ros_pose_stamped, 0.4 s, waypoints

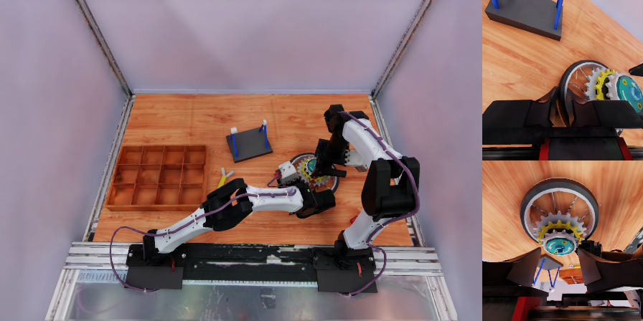R 303 -240 99, -3 -1 -100, -97 23 2, 82. L 274 -145 27, 89 21 -39, 35 -88 32, 23. Camera -181 8 936, 51 3 -86, 2 -100 -2
right_pose: {position: {x: 0.3030, y: -0.2398, z: 0.0988}, orientation: {x: 0.620, y: -0.785, z: -0.003, w: 0.015}}
right_gripper: {position: 0.0819}
left_pose: {position: {x: 0.2741, y: -0.1445, z: 0.0269}, orientation: {x: 0.800, y: 0.239, z: 0.550, w: 0.033}}
left_gripper: {position: 0.0230}

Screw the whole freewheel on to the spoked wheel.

right_pose: {position: {x: 0.3026, y: -0.2390, z: 0.1010}, orientation: {x: 0.787, y: -0.616, z: -0.007, w: 0.012}}
right_gripper: {position: 0.0830}
left_pose: {position: {x: 0.2739, y: -0.1443, z: 0.0269}, orientation: {x: 0.800, y: 0.239, z: 0.550, w: 0.032}}
left_gripper: {position: 0.0179}
